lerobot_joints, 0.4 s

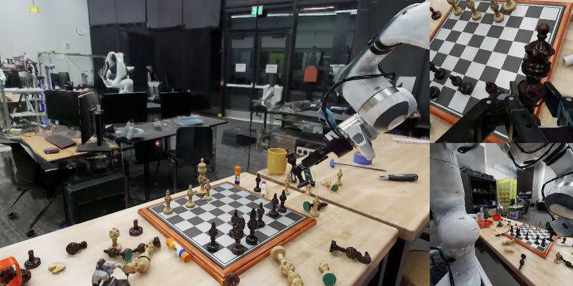R joints 0 -7 -44 -141 59 128 78, 452 -232 147, 61 45 -65, 37 -89 -26, 30. Camera 58 465 412, 72 -65 -24, -67 -74 3
{"j1.pos": 0.2, "j2.pos": -6.9, "j3.pos": -44.1, "j4.pos": -140.6, "j5.pos": 59.5, "j6.pos": 127.8, "j7.pos": 78.1, "grip.pos": 36}

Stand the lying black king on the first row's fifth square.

{"j1.pos": 0.6, "j2.pos": -17.4, "j3.pos": -49.1, "j4.pos": -155.4, "j5.pos": 77.4, "j6.pos": 125.8, "j7.pos": 46.1, "grip.pos": 0}
